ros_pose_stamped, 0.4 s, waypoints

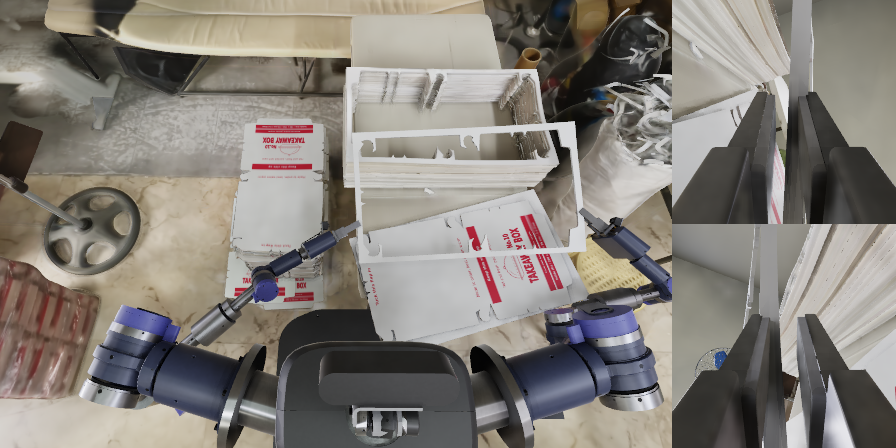R 445 -669 156, 72 69 7, 29 -21 -94, 11. L 410 6 150, 49 -87 2, -27 -14 95, 9. Camera -11 58 1212, 37 0 -93, 0 -100 -1
right_pose: {position: {x: 0.4454, y: -0.6687, z: 0.1559}, orientation: {x: -0.666, y: 0.152, z: -0.399, w: 0.611}}
right_gripper: {position: 0.0105}
left_pose: {position: {x: 0.4097, y: 0.0058, z: 0.1502}, orientation: {x: 0.697, y: 0.073, z: 0.286, w: 0.653}}
left_gripper: {position: 0.0088}

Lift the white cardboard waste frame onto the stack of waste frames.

right_pose: {position: {x: 0.5573, y: -0.6388, z: 0.1851}, orientation: {x: -0.670, y: 0.190, z: -0.400, w: 0.596}}
right_gripper: {position: 0.0000}
left_pose: {position: {x: 0.5633, y: 0.0369, z: 0.1813}, orientation: {x: 0.706, y: 0.069, z: 0.249, w: 0.660}}
left_gripper: {position: 0.0000}
